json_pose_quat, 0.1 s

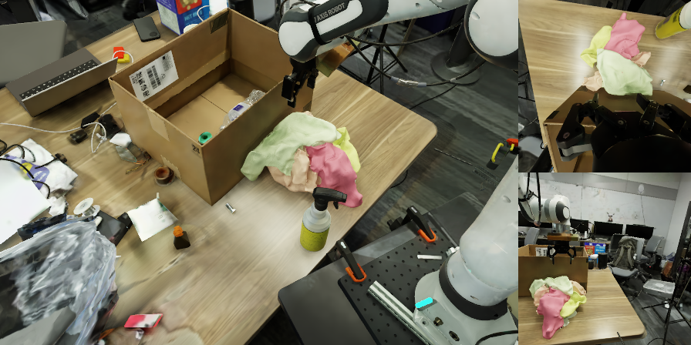R 576 57 233, -3 -1 -100, -45 89 0, 84. Camera -71 504 952, 53 -27 -81, -44 -90 0
{"arm": {"position": [0.576, 0.057, 0.233], "rotation": [0.014, 0.229, -0.973, 0.002], "gripper": 0.084}}

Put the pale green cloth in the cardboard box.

{"arm": {"position": [0.567, 0.054, 0.227], "rotation": [0.002, 0.208, -0.978, -0.001], "gripper": 0.083}}
